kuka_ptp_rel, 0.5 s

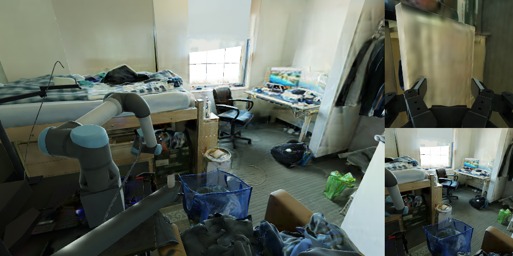R joints -124 -8 81 -200 -69 66, 751 -238 664, 66 -2 -75, -75 3 -66, 68. Camera -711 -129 1434, 85 -35 -39, -38 -93 0

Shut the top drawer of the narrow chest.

PTP_REL {A1 0.67, A2 3.63, A3 -6.35, A4 -1.63, A5 1.19, A6 1.74}
GRIP(67.9)
